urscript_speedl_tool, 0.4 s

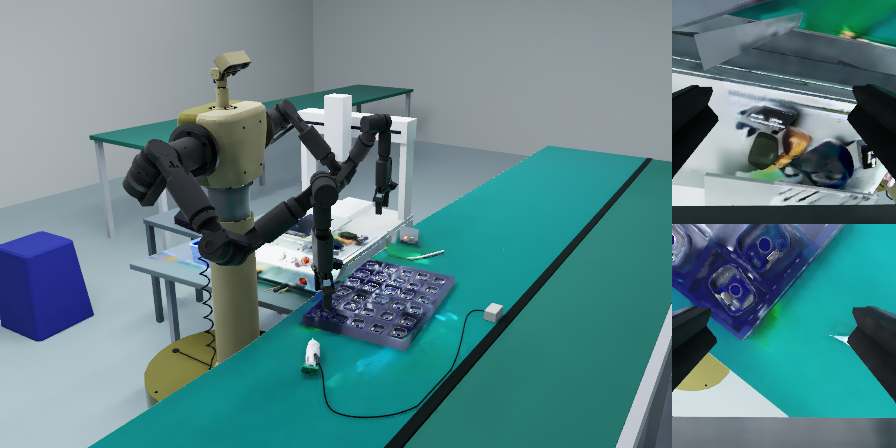R -35 757 1480, 0 100 9, 25 8 -96, 78. L 174 741 2177, -1 100 1, -33 0 -94, 78. Camera 859, 0 34 94, 100 0 0

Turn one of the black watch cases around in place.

speedl(in_tool([0.160, -0.123, 0.063, -0.06, -0.08, -1.19]), a=5) # right
rq_move(0) # right
speedl(in_tool([0.000, 0.000, 0.000, 0.00, 0.00, 0.00]), a=5) # left
rq_move(0) # left
